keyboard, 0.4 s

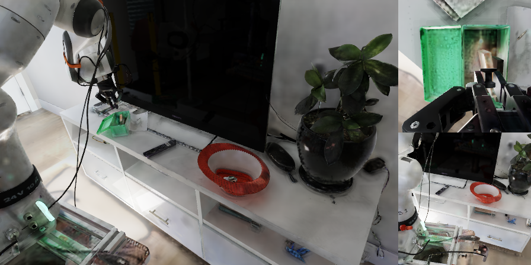R -467 550 1150, 3 99 16, 100 -4 7, 18. Camera 685, -4 54 84, 100 8 0

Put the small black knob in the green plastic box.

> a5 f1 w10 e2 j1 x17
